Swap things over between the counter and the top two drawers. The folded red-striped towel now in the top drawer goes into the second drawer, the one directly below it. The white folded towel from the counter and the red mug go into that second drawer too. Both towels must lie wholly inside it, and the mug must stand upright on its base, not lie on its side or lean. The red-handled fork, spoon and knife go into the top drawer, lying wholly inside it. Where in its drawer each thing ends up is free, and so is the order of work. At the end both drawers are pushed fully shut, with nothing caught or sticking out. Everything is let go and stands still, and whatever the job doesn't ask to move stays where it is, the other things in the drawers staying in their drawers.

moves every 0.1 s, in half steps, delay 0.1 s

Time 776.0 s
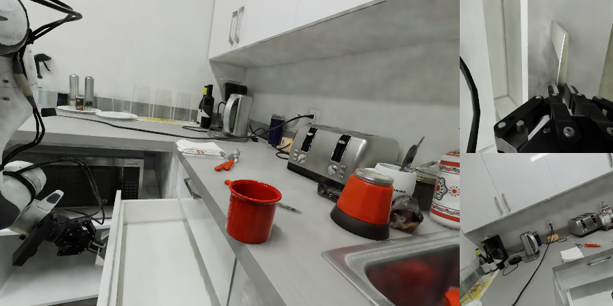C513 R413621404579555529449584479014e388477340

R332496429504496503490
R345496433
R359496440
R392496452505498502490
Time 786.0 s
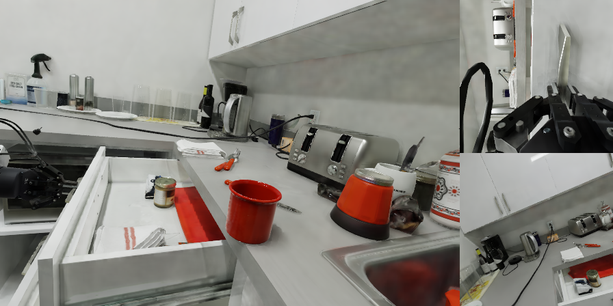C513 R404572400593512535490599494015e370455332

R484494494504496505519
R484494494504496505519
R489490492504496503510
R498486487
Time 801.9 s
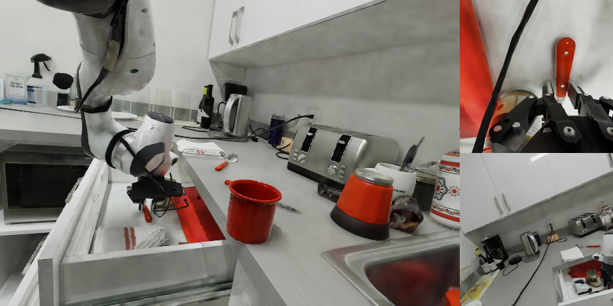C513 R442596427487594532408501461028e439462321

R499492494
R498494492
R497498490
R497500490
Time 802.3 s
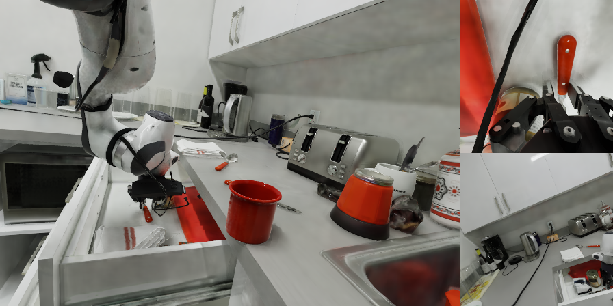C513 R442595428487594533408501461028e439462321

R497500490
R499500494
R500500496
hold
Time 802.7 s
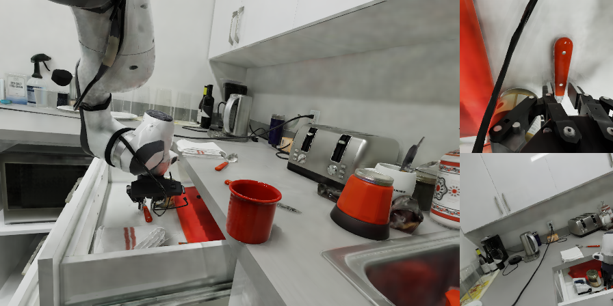C513 R442595427487594532408501460028e439461320

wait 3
R500484500
R500468500
R500424500
R497384499
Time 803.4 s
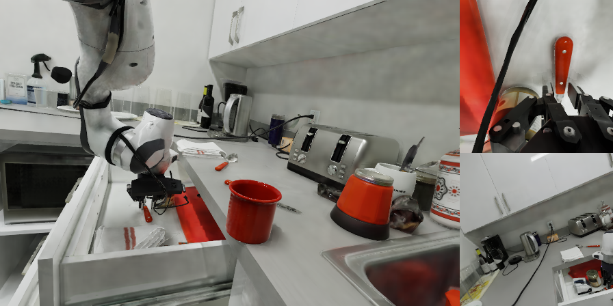C513 R443592427488594532408502461028e438457319

R496342495
R493316490
R499304485495502504500
R502304481495506504500
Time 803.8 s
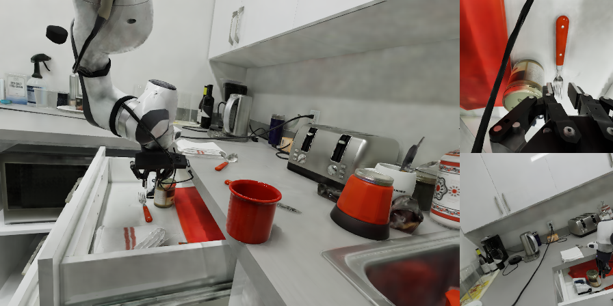C513 R443568429489594532408503461028e436445313

R523312480494516505500
R540322482494526505500
R573352486491542504500
R598378492489552505500
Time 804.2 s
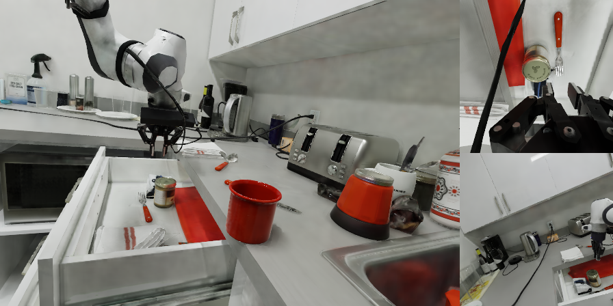C513 R450541427493595530404502471028e431431305

R618418500487562506500
R627450509487566506500
R632476520487568506500
R637490529487568506500
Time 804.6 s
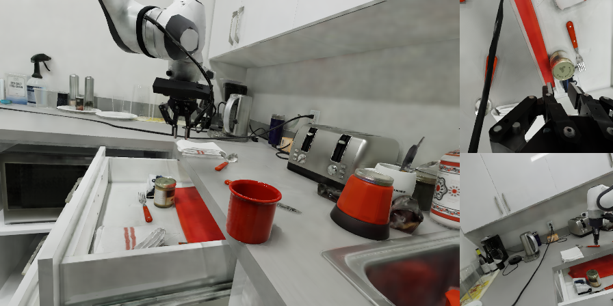C513 R469528423502597524400501505028e428428303

R640510545489556505500
R646528558491546504500
R627546565495528503500
R608558567497514504500
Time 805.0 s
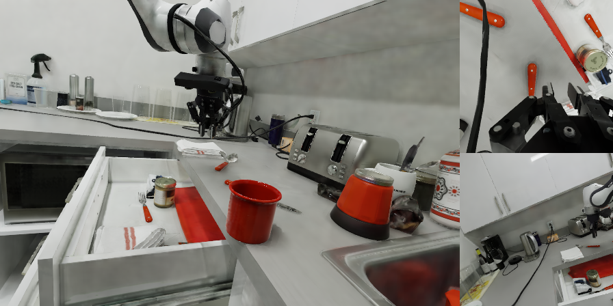C513 R489526425507598517405501531028e432435309

R576554561
R552544552
R532530542
R519520531
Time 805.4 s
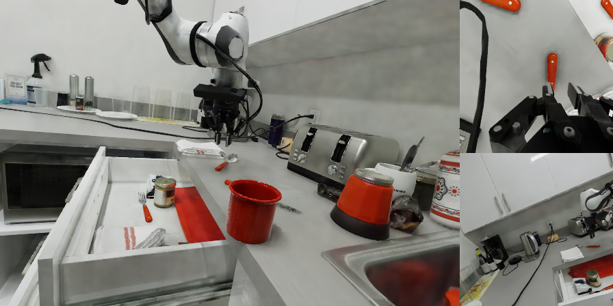C513 R498532430506599516406501535028e436446315

R511516523
R509514518
R508516516
R507518514
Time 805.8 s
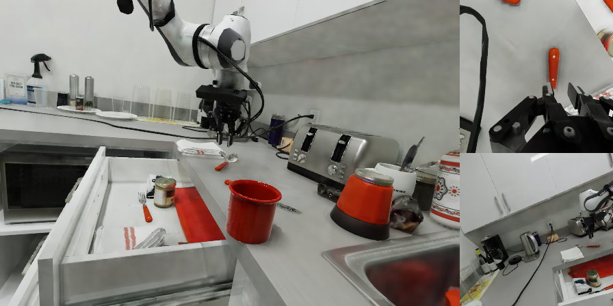C513 R498532431506599516406500535028e437450317

R509516514
R510508511
R509498509
R504492505
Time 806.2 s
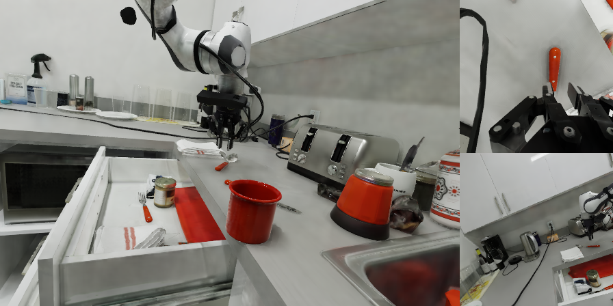C513 R499535432506599516406500533028e437453318

R501490502
R497492499
R496496497
R496500497
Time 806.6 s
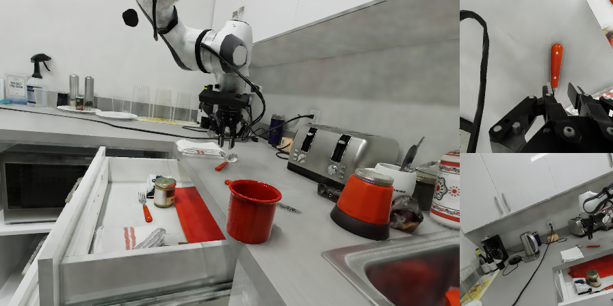C513 R500534433506598516406500533028e437454318

R496500495
R496500497
R496500497
R496500497
R496500497
R496500497
R496500497
R496500497
R496498497
R496498497
R499496498
R499496498
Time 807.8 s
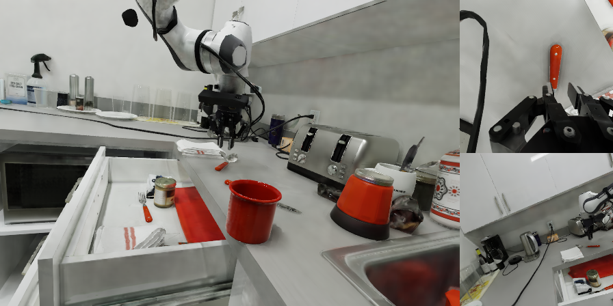C513 R499534433506599516406500533028e437453318

hold
hold
hold
hold
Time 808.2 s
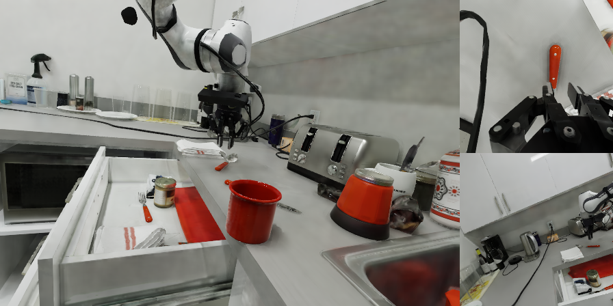C513 R499534433506599516405500533028e437453318

hold
hold
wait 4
R501516506504500498500
R503534512
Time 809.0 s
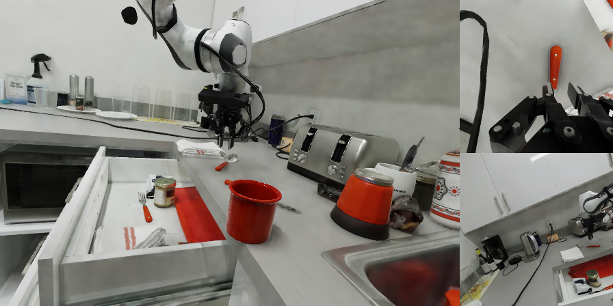C513 R499534432506599516406500533028e437453318

R503558516505498497500
R505574520506498499500
R509578522505498497500
R512574521
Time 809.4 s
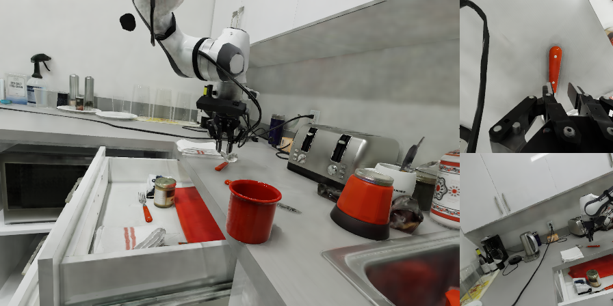C513 R499541434506598518405500532028e438455318

R514560520
R516548519
R516530519
R518518518502498495500
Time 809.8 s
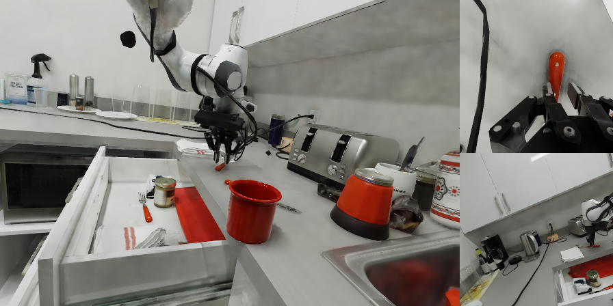C513 R498549434505598518406499533028e439458319

R518512518502498495500
R515510517502496495500
R515510517502496495495
R514510515502496495495
